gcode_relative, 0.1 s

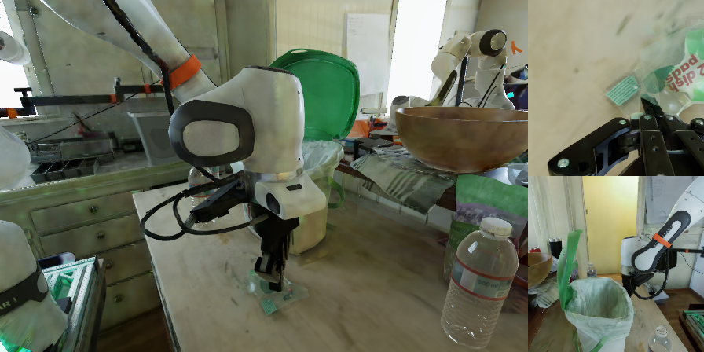R 443 -183 42, 0 0 -100, 68 74 0, 4. Camera 290 -511 369, 36 87 -33, 92 -39 -3

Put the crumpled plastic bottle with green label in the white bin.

G91 G1 X0.0 Y0.1 Z11.0 A0.0 B0.0 C0.0 S0.0
